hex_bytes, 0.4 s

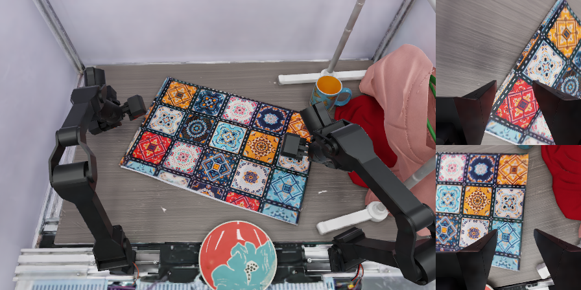R 236 804 410, 1 93 37, 97 8 -24, 50. L -320 885 587, 17 92 34, 93 -26 25, 50. Camera 977, -2 87 49, 100 3 0

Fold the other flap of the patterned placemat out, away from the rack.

8008008008008008006C792E82A5389E789B8C26B7
